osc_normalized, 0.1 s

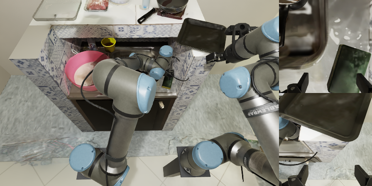R 367 -334 579, 48 2 -88, 3 -100 0, 88. L 558 -160 194, 12 -11 -99, -3 -99 10, 87. Camera -116 42 1085, 53 -2 -85, -2 -100 2

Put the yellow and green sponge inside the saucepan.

[0.000, 0.000, 0.000, 0.000, 0.000, 0.000, -1.00, -0.037, -0.023, 0.025, -0.057, -0.077, -0.095, -0.99]
